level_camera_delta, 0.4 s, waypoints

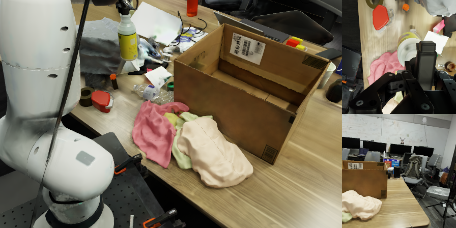R -165 427 944, -2 100 -3, 60 4 80, 30. Camera 845, 0 71 70, 100 0 0

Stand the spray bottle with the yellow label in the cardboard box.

R574425484504499497470
